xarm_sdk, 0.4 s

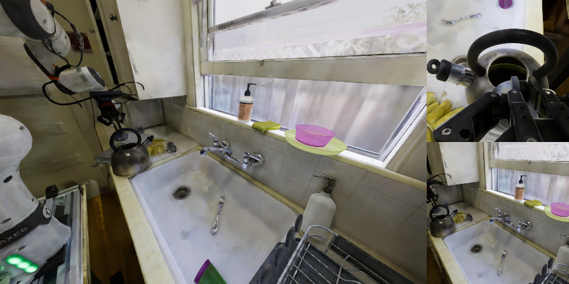R 291 380 223, 8 -75 -65, -99 -14 4, 16. Camera 238 -462 500, 58 67 -46, 76 -65 1
arm.set_servo_cartesian([291.0, 380.4, 223.3, 176.6, -49.3, -79.3])
arm.set_gripper_position(153)

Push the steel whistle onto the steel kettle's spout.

arm.set_servo_cartesian([301.9, 373.9, 194.5, 172.3, -53.5, -77.4])
arm.set_gripper_position(1)
